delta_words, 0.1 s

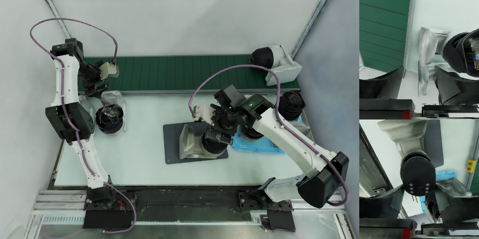R 139 754 391, -35 91 22, 18 -16 97, 73. L -367 765 614, 30 93 23, 23 16 -96, 77. Camera 951, -2 86 51, 100 2 0

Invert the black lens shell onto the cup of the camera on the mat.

R right 2 down 4 tipnear 1 close 40 L tipaway 0 close 1
